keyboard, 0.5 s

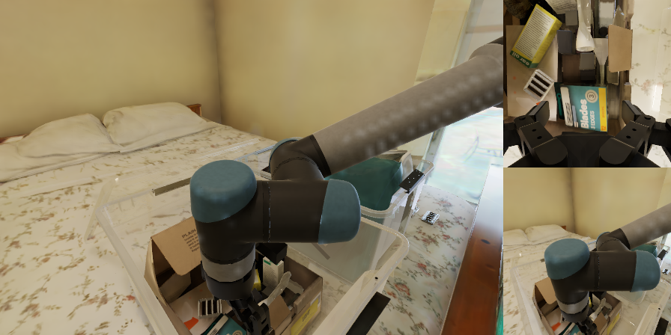R -35 418 285, 0 99 14, 70 10 -70, 85. Camera 561, 0 42 91, 100 1 0

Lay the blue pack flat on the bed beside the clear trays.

> x1
